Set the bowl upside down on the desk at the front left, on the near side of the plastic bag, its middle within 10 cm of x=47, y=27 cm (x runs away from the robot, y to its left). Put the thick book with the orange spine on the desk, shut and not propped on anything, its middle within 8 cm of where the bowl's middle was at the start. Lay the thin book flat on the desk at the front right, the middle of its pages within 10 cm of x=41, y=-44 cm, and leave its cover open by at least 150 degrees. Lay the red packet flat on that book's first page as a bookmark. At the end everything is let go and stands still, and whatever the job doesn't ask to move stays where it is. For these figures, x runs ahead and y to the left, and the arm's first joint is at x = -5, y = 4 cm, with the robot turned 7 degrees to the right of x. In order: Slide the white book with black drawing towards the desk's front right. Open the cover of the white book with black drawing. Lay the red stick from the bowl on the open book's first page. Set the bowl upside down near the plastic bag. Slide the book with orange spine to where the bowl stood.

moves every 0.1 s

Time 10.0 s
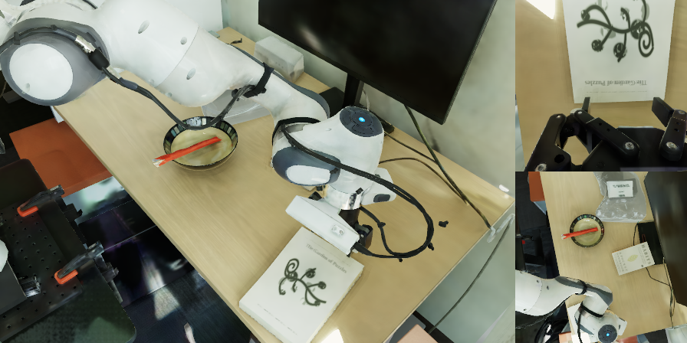C546 R542699380498600502425497566088e437579381

R470469463504501505500
R473477479503500504500
R478486494503500503500
R483491502
R486494504
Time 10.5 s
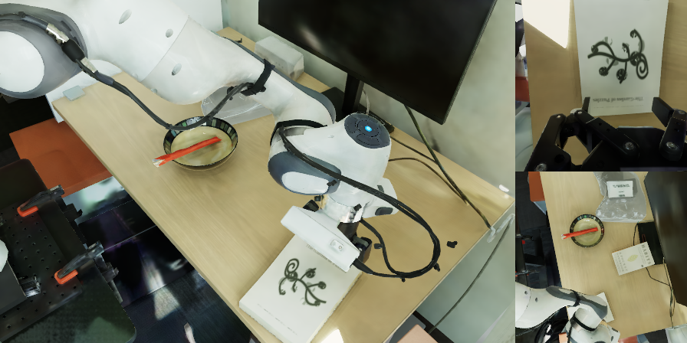C546 R538694372494600504425493566088e435572376

R488495503
R489494501
R489493501
R490494501
R493495501
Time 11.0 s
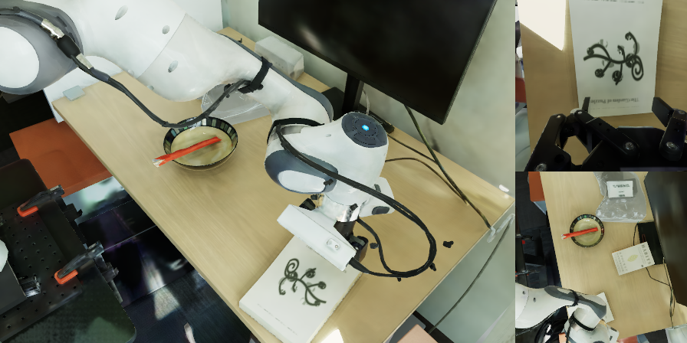C546 R536693372493600505425492566088e434571376

R496497501
hold
hold
R502503501
R503503501
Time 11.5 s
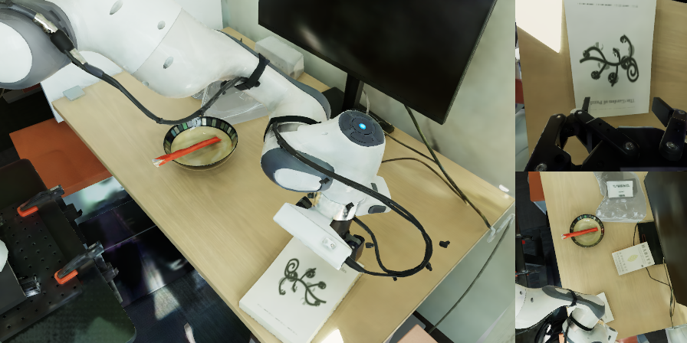C546 R534692372493600505426491566088e433569376

R504502500
R504502500
R504502499
R504502499
R504502499
R503502499
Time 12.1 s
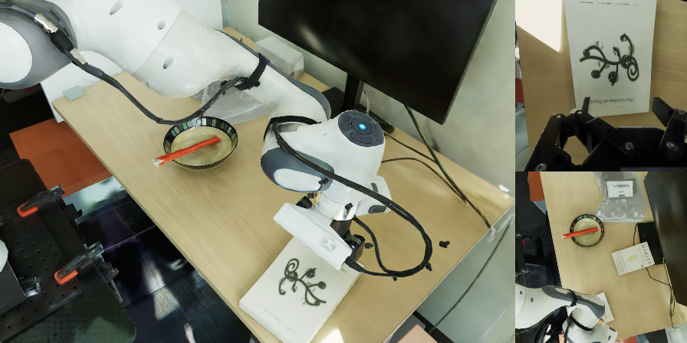C546 R534692373493600506426491566088e433569376

R502502499
R502502499
R502502499
R501502500
R502501500
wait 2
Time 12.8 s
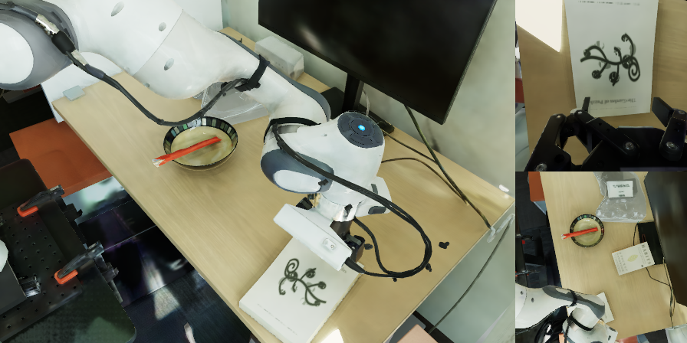C546 R534692373493600506426491566088e434569376

hold
hold
hold
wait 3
R500505493501500502500
R500509487502499503500
